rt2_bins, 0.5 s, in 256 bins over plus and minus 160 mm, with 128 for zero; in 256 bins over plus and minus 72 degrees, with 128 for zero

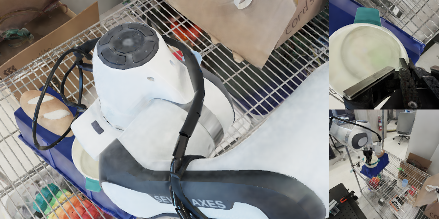R 581 217 187, 4 2 -100, -70 -71 -5, 5. Camera 337 332 855, 38 -28 -88, -60 -80 0

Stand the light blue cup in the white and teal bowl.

0 128 128 128 129 128 128 144
